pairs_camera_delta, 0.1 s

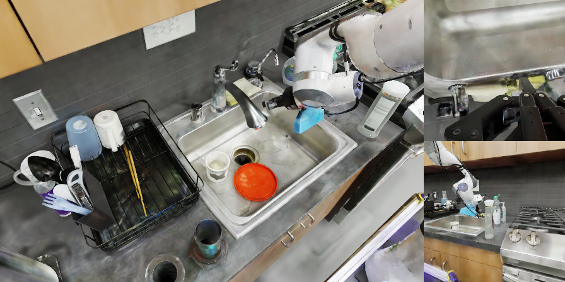R 191 -132 994, -53 4 84, -78 36 -51, 0. Camera 875, 0 -63 -78

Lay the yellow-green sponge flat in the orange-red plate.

position x=-6 y=-17 z=+17 rotation rx=+2.7 ry=-0.1 rz=+2.1
